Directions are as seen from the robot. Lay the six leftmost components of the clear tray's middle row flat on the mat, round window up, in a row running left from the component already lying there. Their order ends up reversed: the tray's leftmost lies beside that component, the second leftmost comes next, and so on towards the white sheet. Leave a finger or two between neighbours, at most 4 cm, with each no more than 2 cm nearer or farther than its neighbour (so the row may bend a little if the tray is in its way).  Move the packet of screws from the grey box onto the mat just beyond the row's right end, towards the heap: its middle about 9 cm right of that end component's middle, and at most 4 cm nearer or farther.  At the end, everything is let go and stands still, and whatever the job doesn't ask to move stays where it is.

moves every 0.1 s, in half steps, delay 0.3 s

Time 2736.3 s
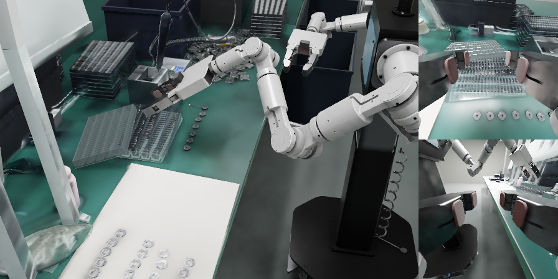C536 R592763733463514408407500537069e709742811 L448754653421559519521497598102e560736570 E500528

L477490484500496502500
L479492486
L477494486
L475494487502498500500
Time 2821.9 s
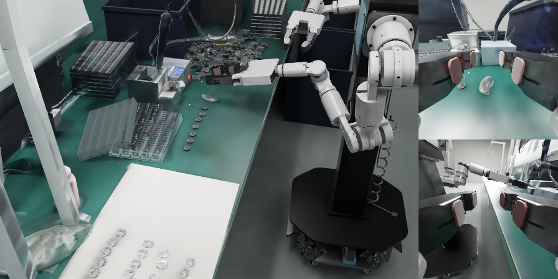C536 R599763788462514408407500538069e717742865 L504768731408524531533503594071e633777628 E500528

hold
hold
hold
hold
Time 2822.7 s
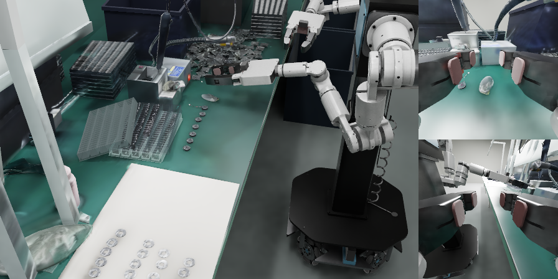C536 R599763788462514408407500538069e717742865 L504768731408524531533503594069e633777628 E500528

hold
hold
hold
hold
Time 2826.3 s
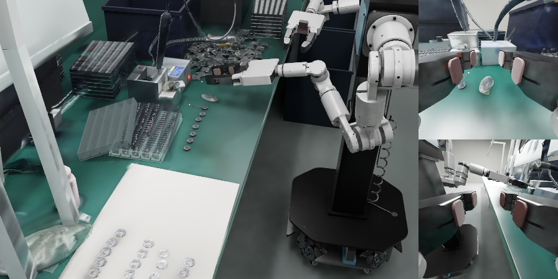C536 R599763788462514408407500538069e717742865 L504768731408524531533503594068e633777628 E500528

hold
hold
hold
hold
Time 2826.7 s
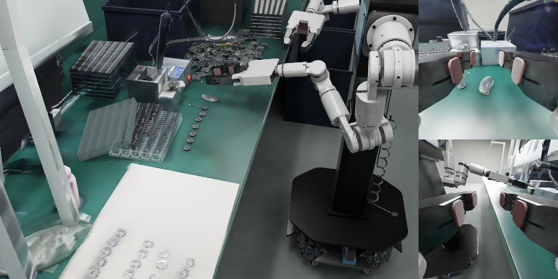C536 R599763788462514408407500538069e717742865 L504768731408524531533503594068e633777628 E500528

done
